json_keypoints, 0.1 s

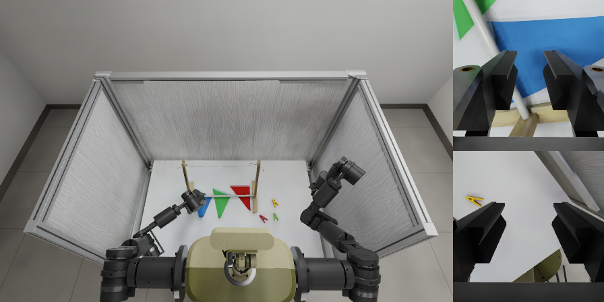R 410 -424 327, 0 -1 -100, -68 -74 1, 43. L 493 209 53, 28 -12 -95, -88 37 -31, 24. Camera -124 26 1543, 56 2 -83, 1 -100 -1
{"right": {"points": [409.2, -422.0, 446.8, 431.1, -400.2, 326.6, 388.2, -446.9, 327.0]}, "left": {"points": [458.6, 223.6, 167.5, 473.4, 217.6, 46.6, 512.1, 201.2, 60.2]}}

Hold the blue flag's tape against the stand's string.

{"right": {"points": [409.3, -422.0, 447.7, 432.4, -399.6, 327.5, 388.0, -448.0, 327.9]}, "left": {"points": [458.8, 222.9, 164.5, 472.3, 217.2, 43.2, 513.0, 200.0, 57.4]}}
